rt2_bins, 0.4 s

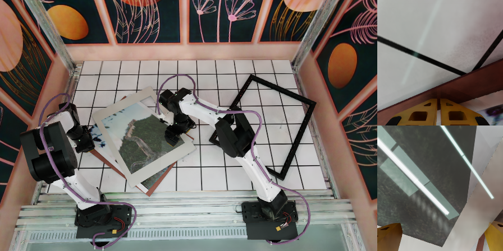R 312 26 18, -13 7 -99, 77 -62 -14, 73. L 274 404 15, 4 -2 -100, 90 43 3, 0. Camera -165 1 948, 50 -1 -87, -2 -100 0

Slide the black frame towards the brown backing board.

0 105 142 129 140 137 106 56 124 129 126 128 129 127 255
